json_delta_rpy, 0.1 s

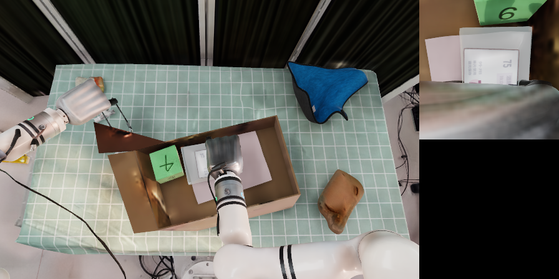R 438 -7 163, -5 22 -97, 97 23 0, 76, tips -21 82 136, -30 145 144, -35 81 90, -47 85 70, -64 83 60. L 574 322 166, -1 -1 -100, 56 -83 0, 53, tips 37 86 127, 55 132 138, 46 80 79, 61 79 68, 78 78 56. Camera 301 20 844, 28 -1 -96, 3 -100 2

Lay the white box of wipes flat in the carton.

{"right": {"position": {"x": 0.4, "y": -3.2, "z": 12.6}, "grip": 0.80}, "left": {"position": {"x": -0.3, "y": 0.8, "z": -11.1}, "rotation": {"roll": 0.1, "pitch": 0.1, "yaw": 0.1}, "grip": 0.49}}
